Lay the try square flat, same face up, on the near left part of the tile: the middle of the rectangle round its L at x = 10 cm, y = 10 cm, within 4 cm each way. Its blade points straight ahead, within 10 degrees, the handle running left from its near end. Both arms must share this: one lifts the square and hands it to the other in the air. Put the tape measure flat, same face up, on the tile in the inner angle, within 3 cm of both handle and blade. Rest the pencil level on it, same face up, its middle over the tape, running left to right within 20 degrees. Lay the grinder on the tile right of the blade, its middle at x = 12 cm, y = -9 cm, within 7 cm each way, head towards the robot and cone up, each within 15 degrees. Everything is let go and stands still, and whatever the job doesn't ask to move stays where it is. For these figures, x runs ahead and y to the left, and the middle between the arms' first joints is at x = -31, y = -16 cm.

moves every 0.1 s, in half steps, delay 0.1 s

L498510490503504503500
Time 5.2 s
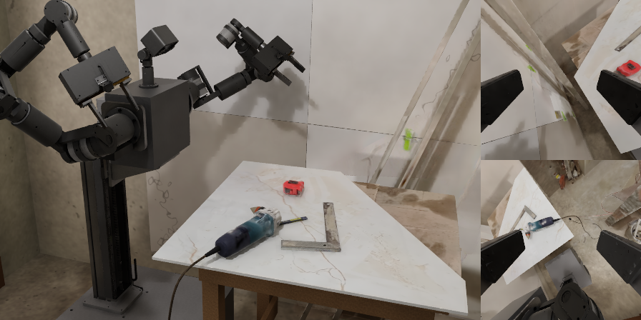C520 R424598593550585482424533444086e338579603 L556608777574560470440540431087e527614829

R503502497 L497516474506508504500
R503502497 L494540449514514510500
L492560431521520516500e506496481
L490574414525526521500e506498476
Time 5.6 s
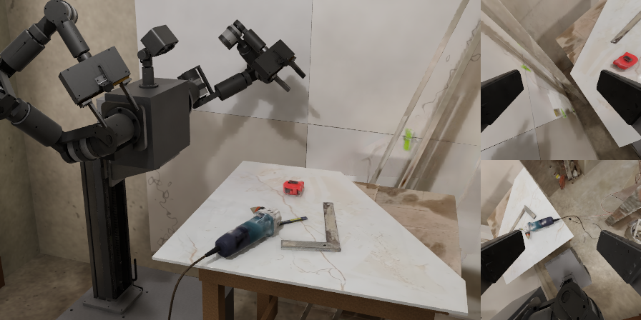C520 R424598593550585482424533444086e338579603 L555616770568567471432542439087e528615825

L490580408525530521500
L488584404525532521500
L488586404523532523500
L487586405520534525500
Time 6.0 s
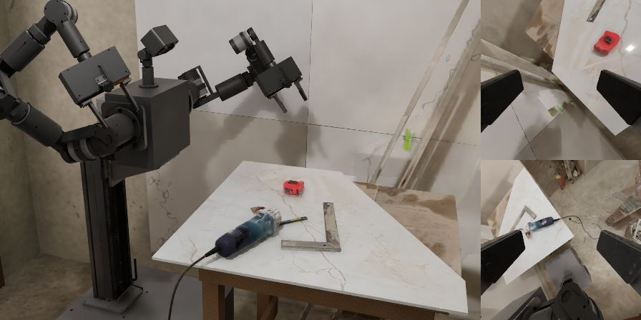C520 R424597593550584482424534444086e338579603 L553633752549583473415538464087e530617817

L487586407518536525500
L487588407517536524500
L487588407515536524500
L486590409511536526500
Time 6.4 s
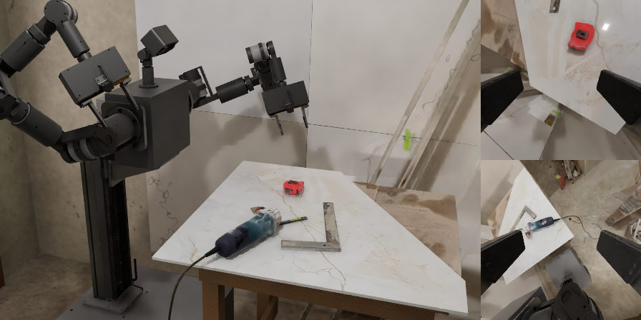C520 R424597593551584482424534444086e338579603 L551652733525594476403524493087e530622803

L486592409509536524500
L488586419506534523500e480540411
L487578430506530521500e473540410
L489558453504520516500
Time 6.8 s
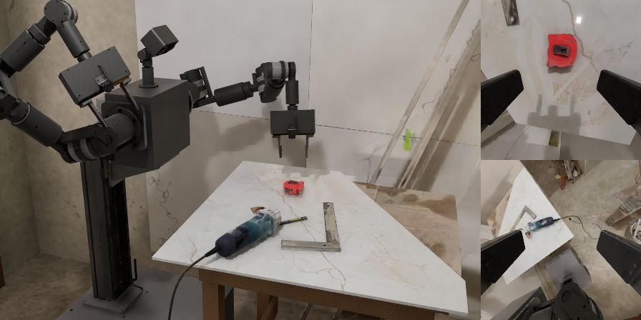C520 R424597593551584482424534444086e338579603 L549671716501598479402505520087e528628788

L493536469501512508500
L498514484499506503500
L498502490e493508486
L498498494e494508489
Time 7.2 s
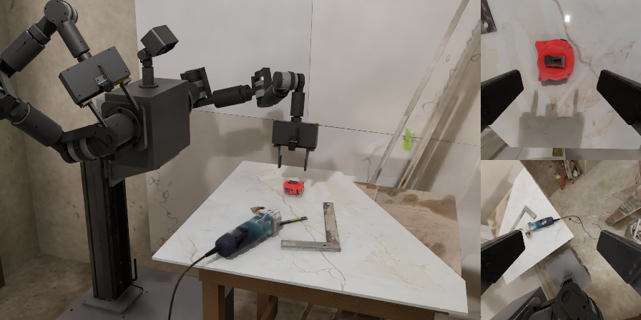C520 R424597593551584482424534444086e338579603 L548678712494598480404499527087e525631780

L498498494
L500498494
L500498494
L499498496
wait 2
L501506496
L502514493
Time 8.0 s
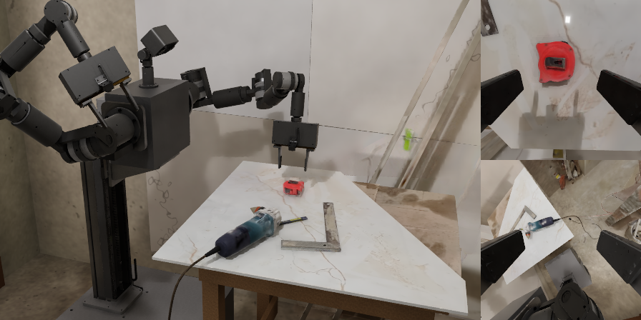C520 R424597593551584482424534444086e338579603 L548678711494598480404500528087e524632779

L502532489
L502546482e485534476
L502552482e482540473
L498554484
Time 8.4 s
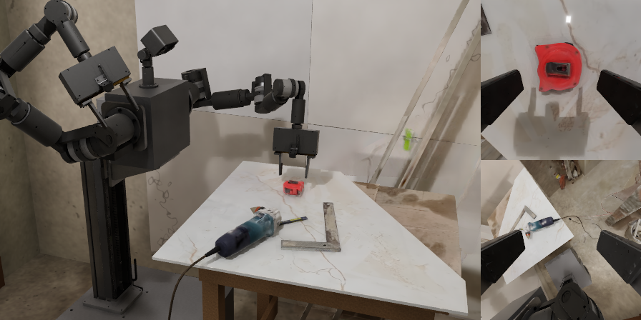C520 R424597593551584482424534444086e338579603 L548685708494598480404500528087e523636777

L498548488
L497540491
L498526494
L499514496
